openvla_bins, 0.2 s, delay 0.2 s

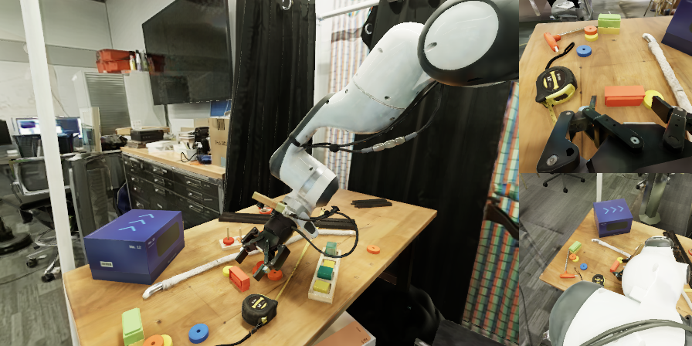R -35 244 639, -65 69 -32, -57 -17 80, 82. Camera 426, -3 -97 -24

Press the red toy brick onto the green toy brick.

127 129 128 128 127 128 255
